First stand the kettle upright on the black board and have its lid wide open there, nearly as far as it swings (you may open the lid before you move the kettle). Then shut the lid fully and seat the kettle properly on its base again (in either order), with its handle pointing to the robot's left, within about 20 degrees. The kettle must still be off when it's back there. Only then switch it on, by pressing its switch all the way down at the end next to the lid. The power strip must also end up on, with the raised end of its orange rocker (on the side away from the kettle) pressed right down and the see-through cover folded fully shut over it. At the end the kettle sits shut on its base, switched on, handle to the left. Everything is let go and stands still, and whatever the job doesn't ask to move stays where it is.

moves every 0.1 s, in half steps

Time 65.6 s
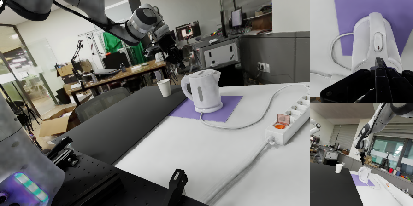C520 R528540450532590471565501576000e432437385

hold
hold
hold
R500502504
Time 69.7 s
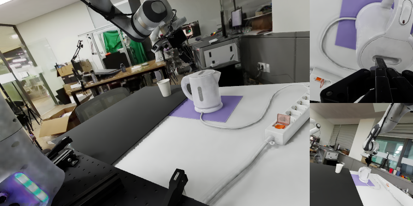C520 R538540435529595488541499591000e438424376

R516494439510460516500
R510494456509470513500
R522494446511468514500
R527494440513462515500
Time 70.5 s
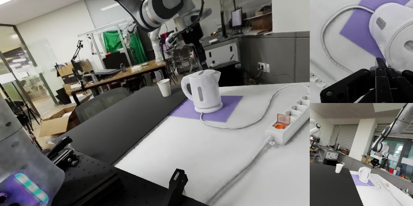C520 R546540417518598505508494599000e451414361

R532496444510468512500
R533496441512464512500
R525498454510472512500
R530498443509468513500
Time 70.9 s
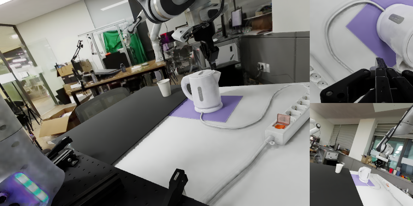C520 R551540409512598512492489599000e457412354

R531498437510462516500
R520500454508470515500
R529498445510470516500
R536498444511464519500
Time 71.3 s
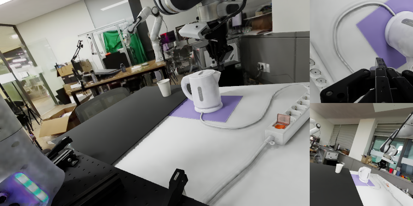C520 R555541399505598518475484596000e462412347

R531498459508470515500
R541504451508472515500
R544514446508470515500
R546522447510470516500
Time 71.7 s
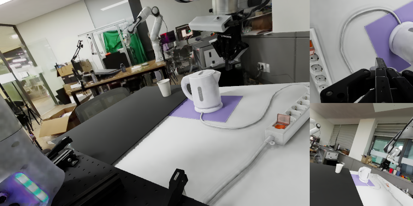C520 R558539390496598521461479590000e467413342

R553538441508474515500
R557550437506478514500
R559558438507480512500
R547550458505486512500
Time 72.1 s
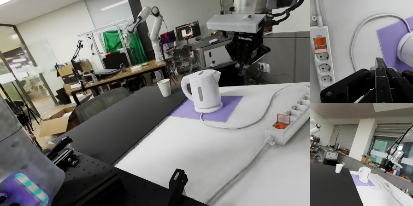C520 R564544379489597523452474584000e474417338

R546556460505490509500
R546562460503494508500
R550570453503496508500
R543560463503498508500
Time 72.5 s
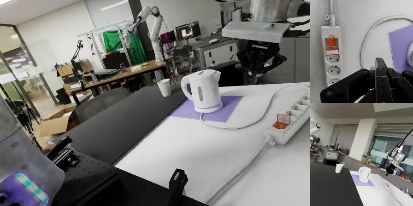C520 R568551372487596524449473582000e479422336

R542564458503500508500
R543566457504500506500
R544568455502500505500
R540558464
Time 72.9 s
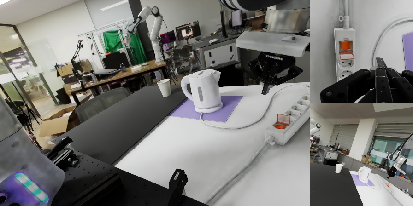C520 R572559365487596524448473581000e484428334

R537554469
R535548475
R531544477
R528540478502502505500
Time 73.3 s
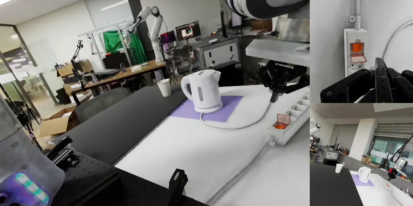C520 R575564361487596523448473581000e487433333

R525536481502502505500
R522530486504502506500
R520528487504502506500
R519528489504500506500
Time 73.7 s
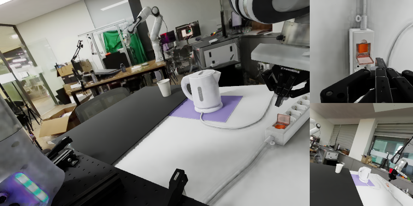C520 R577567359487596524448473581000e489435332

R518528486502500505500
R518528486
R517526488502502505500
R513522491502502505500
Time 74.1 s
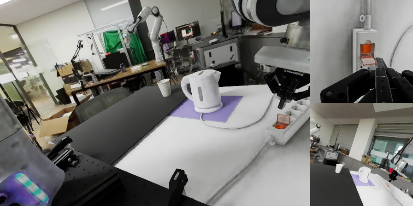C520 R578568358487596524448473581000e490437332

R512520493502502505500
R512516495502502505500
R512516495502502505500
R512516495502502505500
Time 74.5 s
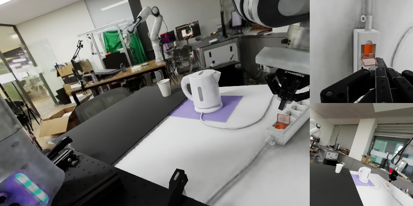C520 R578569358486596524449472581000e490438332

R511514496
R512508499
R510502503
R507496503
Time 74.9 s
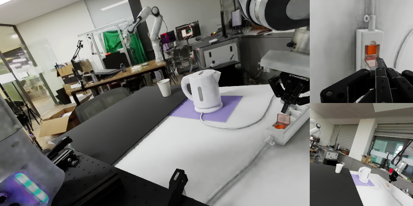C520 R579571357484596525449471581000e492441331

R503494504
R499496502
R496498500
R494498499
R495498497
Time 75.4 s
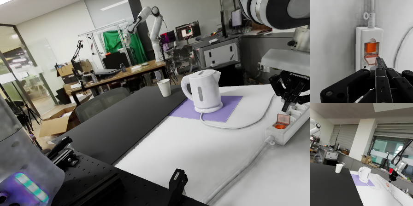C520 R580571358485596525449471581000e492441331

R495498497
R495498497
R495498497
R495498497
R495498497
R495498497
R496498498
R496498498
R498496499
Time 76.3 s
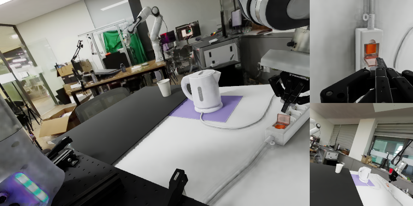C520 R580571357484596525450471581000e492441331

R498496499
R500496500
hold
hold
hold
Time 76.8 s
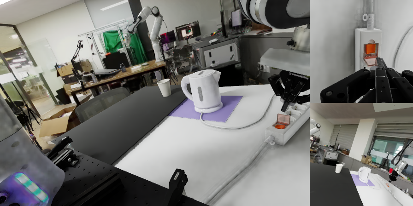C520 R579571357484596525450471581000e492441331

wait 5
R501514498
R498528499
R497544501500498500500
R498556504
R504552506
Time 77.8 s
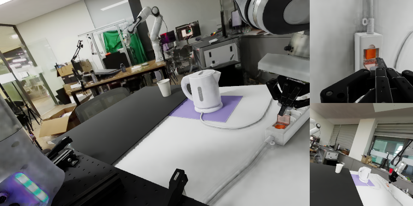C520 R577574357483596524450471582000e492442331

R507550508
R509546509
R514536509502496496500
R516532508503496495500
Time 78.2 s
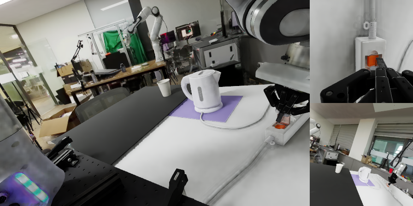C520 R576579357483596523450471582000e493444332

R519530507503496495500
R517532506504496495500
R517534506504496497500
R517534506504496497500
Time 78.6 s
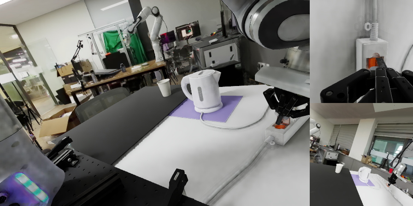C520 R575581357483596523450471582000e493445332

R519534507504496495500
R520534505504496495500
R519534507504496495500
R521530508504496495500
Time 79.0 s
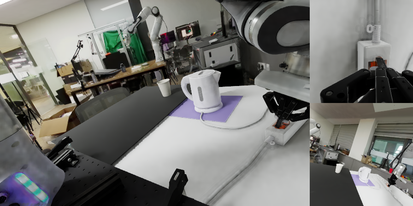C520 R575583357483596522450472582000e493446332

R522524509504496495500
R522520509506496496500
R522520509506496496500
R521520508506498496500
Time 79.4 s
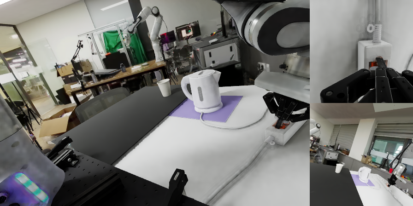C520 R575583357483596522450472582000e493447332

R521520508506498496500
R519520507505498498500
R515518505
R512516503
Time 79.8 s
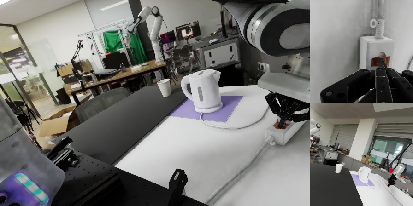C520 R577584357484596523449472581000e494448332

R505514504
R500514504
R500514504
R500514504
R496502503
R493490501
R487474498
R484460497
R482442496
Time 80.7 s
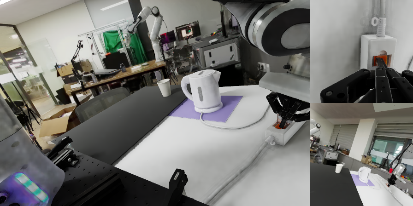C520 R578584357485596524448472581000e494448332

R480424495
R480418504
R479418512
R492434521
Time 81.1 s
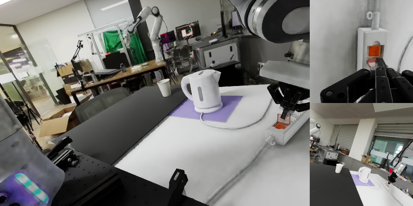C520 R580577358486596525448472581000e493444331

R504450529
R521464535
R539474539497502505500
R549488537496502505500
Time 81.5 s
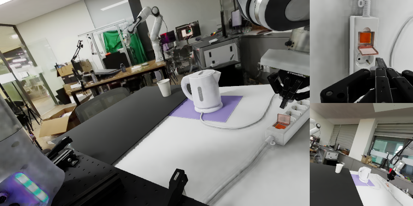C520 R584571364486595527447470579000e493445332

R552502534496502505500
R544516524493502505500
R534522517493502505500
R518526504493502505500
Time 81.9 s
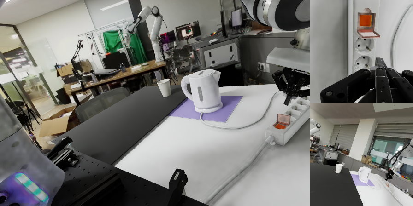C520 R590573368486595527447469579000e495453333

R504524495493502505500
R486516484493502505500
R474506476494502504500
R464496469494502504500
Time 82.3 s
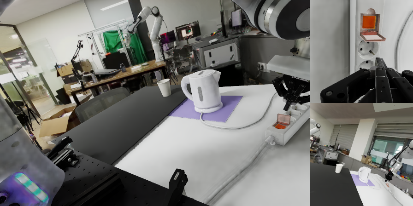C520 R589578368485595527448469580000e495456333

R456490463495502502500
R446482460
R441476460
R438472463
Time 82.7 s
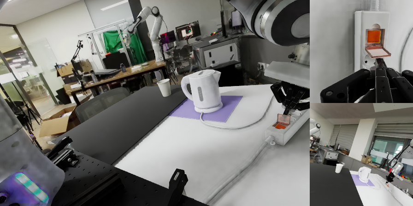C520 R585580364485596525449471581000e495453333

R437472465
R441478471
R447486476
R459492484
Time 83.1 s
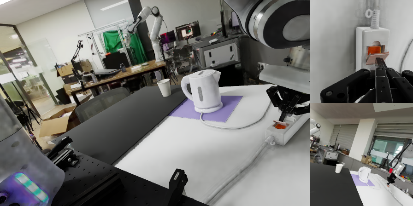C520 R579581360484596524449471581000e494448332

R469496491
R479496497
R487498500
R490494502
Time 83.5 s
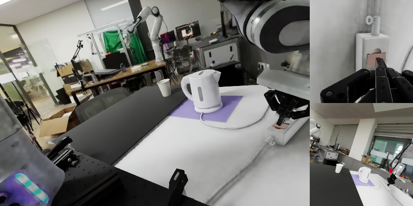C520 R577583359484596524449471581000e494448332

R493498501
R495504502
R496504500
R497506501
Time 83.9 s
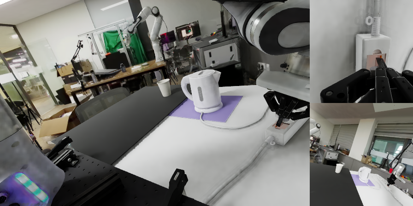C520 R577583359484596524449471581000e494448332

R499510502
R499510502
R499510502
R499510502
R499510502
R499510502
R499510502
R499510502
R499510502
R499510502
R499496502
R499482502
R500458500500500500540
R501432498500500500540
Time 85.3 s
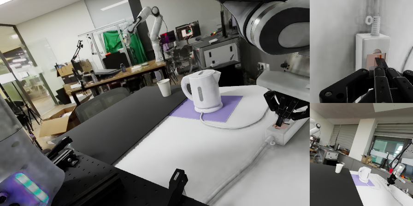C520 R578583359484596525449471581008e494447332

R505402489500500500540
R506376478499500502540
R497372470498500504540
R491376464497500505540
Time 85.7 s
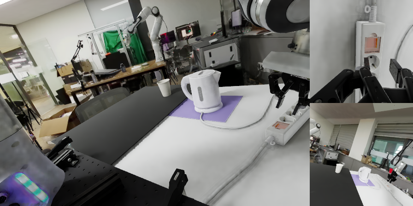C520 R583570359487596526448471580043e492442331

R480398468497500507540
R474420472497500507540
R469446476494498508532
R468464480494498508523
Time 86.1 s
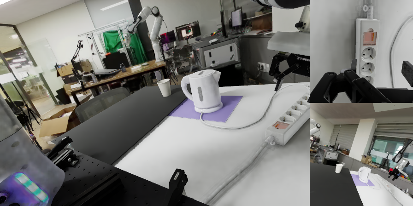C520 R584561357487595527448470580078e490437329

R467474482494498508514
R468476482494500508505
R470474483495500506500
R472474484495500506500
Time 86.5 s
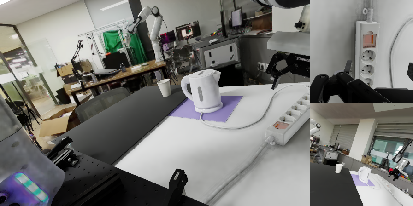C520 R583561356486595526448470580088e490436329

R476474486496500505500
R482478491
R488488497
R493496501
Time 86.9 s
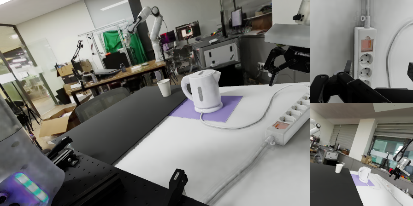C520 R580557354484596525448470580088e488433329

R499504502
R503508504
R505506503
R508506502
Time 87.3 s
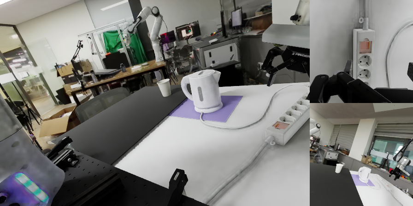C520 R579558355484596525449470581088e488432329

R509504500
R509504500
R509504500
R508504502
R508504502
R508504502
R508504502
R508504502
R508504502
R506504501
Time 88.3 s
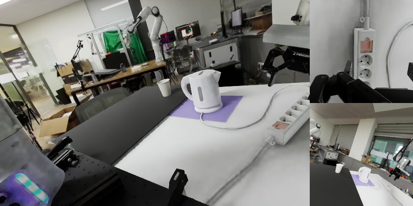C520 R580558355484596524448471581088e488433329

R504502500
hold
hold
hold
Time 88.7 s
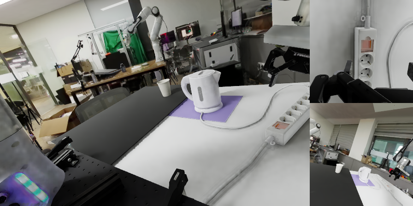C520 R580558355485596524448471581088e488433329

hold
hold
hold
hold
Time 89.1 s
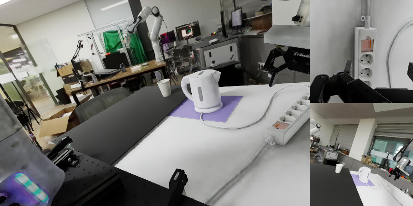C520 R580558355485596524448471581088e488433329

hold
hold
hold
hold
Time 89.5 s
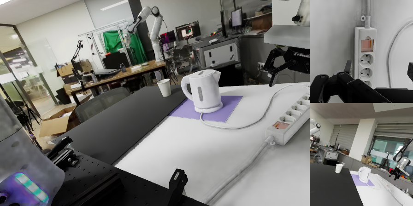C520 R580558355485596524448471581088e488433329

hold
hold
hold
